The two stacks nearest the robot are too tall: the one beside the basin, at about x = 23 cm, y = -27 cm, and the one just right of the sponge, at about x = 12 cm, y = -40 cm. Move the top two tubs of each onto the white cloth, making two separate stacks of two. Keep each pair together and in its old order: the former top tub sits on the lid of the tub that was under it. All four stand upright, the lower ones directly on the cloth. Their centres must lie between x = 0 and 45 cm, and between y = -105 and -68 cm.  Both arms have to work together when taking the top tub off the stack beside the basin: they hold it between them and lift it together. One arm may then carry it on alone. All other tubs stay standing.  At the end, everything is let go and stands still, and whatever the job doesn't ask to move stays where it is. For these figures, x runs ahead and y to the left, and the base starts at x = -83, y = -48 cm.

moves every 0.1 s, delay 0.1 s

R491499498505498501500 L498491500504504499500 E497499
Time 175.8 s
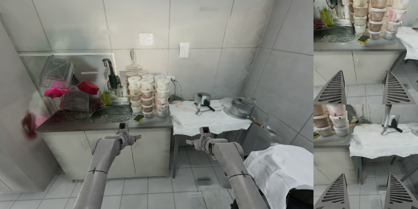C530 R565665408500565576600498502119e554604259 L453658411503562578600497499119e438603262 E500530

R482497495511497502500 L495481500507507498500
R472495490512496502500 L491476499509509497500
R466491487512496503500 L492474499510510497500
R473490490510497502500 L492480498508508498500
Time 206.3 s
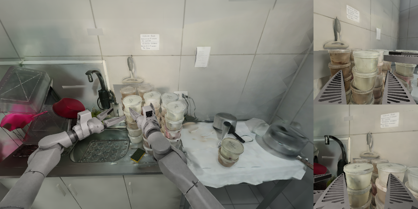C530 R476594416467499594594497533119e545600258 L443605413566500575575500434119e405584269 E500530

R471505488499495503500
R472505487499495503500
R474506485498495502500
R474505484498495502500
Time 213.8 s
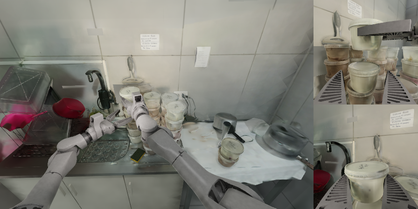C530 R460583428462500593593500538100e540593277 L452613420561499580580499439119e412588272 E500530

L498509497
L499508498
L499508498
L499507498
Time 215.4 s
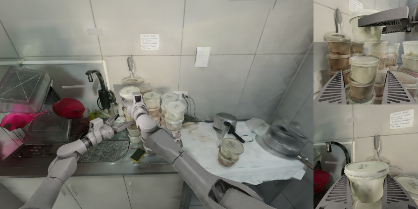C530 R460583428462500593593500538100e541593276 L450618418559500580580500441119e414588273 E500530

hold
R505502493 L505500507
R510504486500501500490 L510500514
R515509481499502499490 L513499518
R516511478499502499490 L513498520500499500500
R517511477500502500490 L512498518
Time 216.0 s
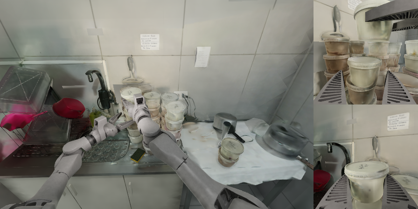C530 R465583421464499593593500536100e544597271 L455618425559500581581500441119e416587278 E500530

R517512477499502500490 L511498515
R517511477499502499490 L510499513
R517511477499502499490 L509499512
R517512477 L505499507500500500480
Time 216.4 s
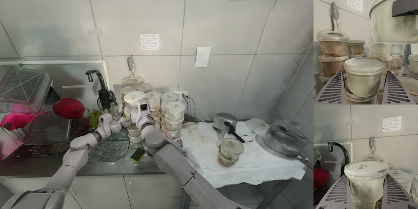C530 R471585412467499594594500533100e549600262 L459618430559500581581500441119e418586283 E500530

R516512477499502499490 L501499503501500500480
R517512477 L500501500500500500493
R516511477499502499490
R517511477 L500501499499500500483
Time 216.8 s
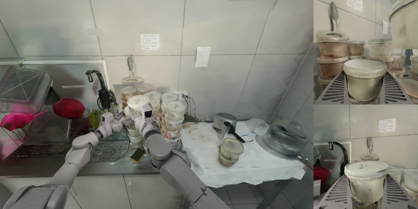C530 R478588403470499595595500530100e554603252 L460618431559500581581501441103e419585285 E500530

R516511476499502500490 L500501499500500500483
R517511477 L500501500500500500483
R516510477500502499490 L500501500
R518510478 L499494499
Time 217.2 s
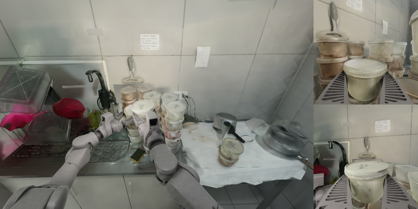C530 R485590394473499596596500527100e559604243 L460618431559500581581501441103e418586284 E500530

R517510478499502500490 L499488498
R520511480499503500490 L494486490
R521511481 L489488483
R522511482500502499490 L489492477
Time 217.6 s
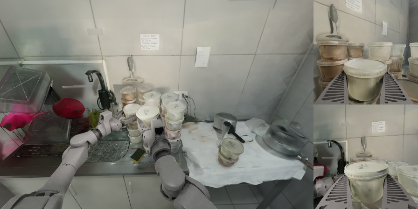C530 R491594385475500597597501525100e565603234 L458614428559500581581501441103e416588278 E500530

R523511483500503499490 L490494474
R524513485500503499490 L495497472500499499490
R524513486500503500490 L499499471500498499490
R525513487 L503500470
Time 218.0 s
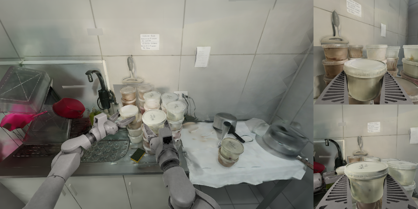C530 R500598379479499598598500521100e570601226 L456612417558500582582501442103e414591265 E500530

R525513488500502499490 L503500471500498499490
R524514489499503499490e508494482 L503499472
R525514491499503499490e507494483 L504499471500498499490
R525514492500503500490 L505500471500497499490
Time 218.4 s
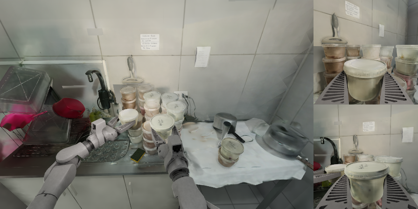C530 R510602375483500598598500517100e575599220 L457613406555500583583501445103e414593252 E500530

R525515493 L506500471
R526517495499502499490 L508502471500498500490
R525517496499503499490 L508503473
R526517498 L511506474500498500490
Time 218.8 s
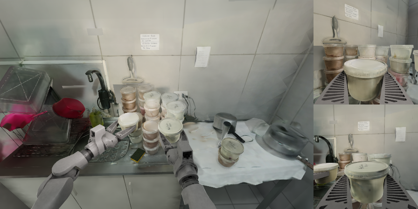C530 R520607373486499599599500514100e578597216 L460614395553501585585500447103e416594240 E500530

R527517500499503500490 L512505476
R526517501 L516505477502498499490
R526517501499502499490 L517506478
R526516502500503499490 L518507481501498500490
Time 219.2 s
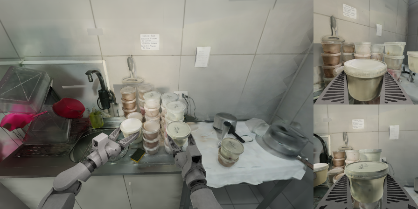C530 R531612373490500599599500510100e581596215 L466618387551500586586500449103e419595231 E500530

R525516502 L518507483
R526516503499503500490 L520508485
R526516503 L520508487501499500490
R527516503500502499490 L520509489501498500490
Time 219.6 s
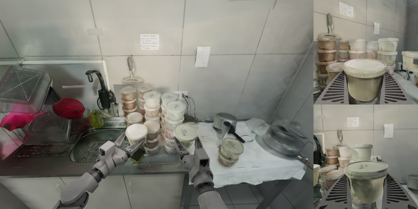C530 R540618374493500600600501507100e583596215 L474623381549501587587500451103e424596226 E500530

R527516503500503499490 L520509489
R523514502e499500499 L520510489502498499490
R519511502500502500490 L519509489e517504493
R512508501 L512504493
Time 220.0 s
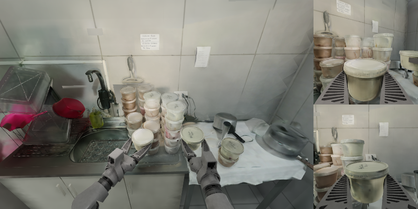C530 R549623375496499600600500504100e584596216 L483629376547501588588500453103e429597223 E500530

R506504501 L509502495
R504501501 L511503494501499500490
R503501501 L511503494
R503501501 L508501495
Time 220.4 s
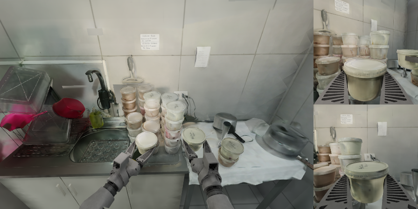C530 R550623375496499600600500504100e583596215 L487631374546501589589500454103e432598222 E500530

R503501501 L505498497
R503501501 L505498497
R502502500 L505499497
L505499497501499500490
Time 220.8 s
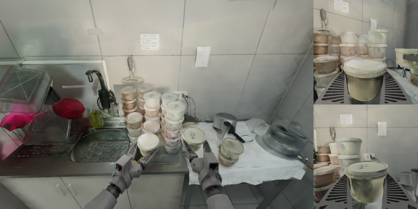C530 R550624375497499600600500503100e583596216 L489633373546501589589500454103e433598222 E500530

L504498498
L505497497
L504497497
L504499497
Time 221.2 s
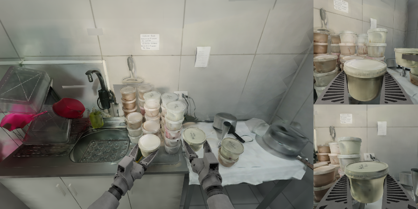C530 R550624375497500600600500503100e583596216 L490634372546501589589500454103e434598221 E500530

L503497499
L502496500
L501495500
L501495500
L501495500
L501495500
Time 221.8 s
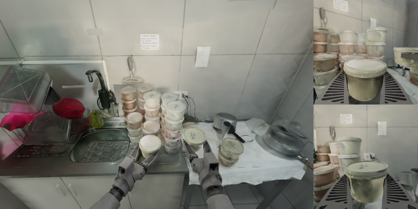C530 R550624375497500600600500503100e583596216 L491634372545501589589500455103e435598221 E500530

L500496500
L500498500
hold
hold
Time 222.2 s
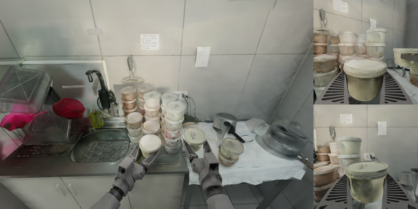C530 R550624375497500600600500503100e584596216 L491633372546500589589500454103e435598221 E500530

hold
B501497500
B501492500
B501487500
B501482500
B501479500
B501478500
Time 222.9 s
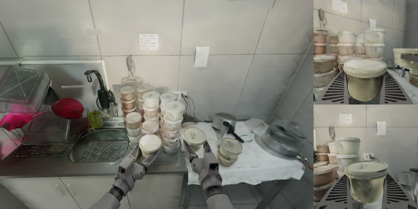C530 R552624375497500600600500503100e584596215 L492633372545500589589500455103e436598221 E500530

B501478500
B501478500
B501478500
B502478500
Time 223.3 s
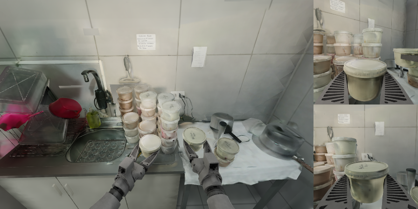C530 R549624374496500600600500504100e582596214 L489634370545500589589500455103e434599219 E500530

B502478500
B502478500
B502478500
B501478500
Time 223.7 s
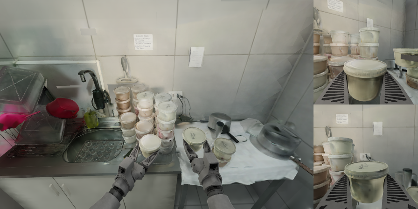C530 R550627374497500600600500503100e583599214 L490636371546500589589500454103e434601220 E500530

B501478500
B501478500
B501478500
B502478500
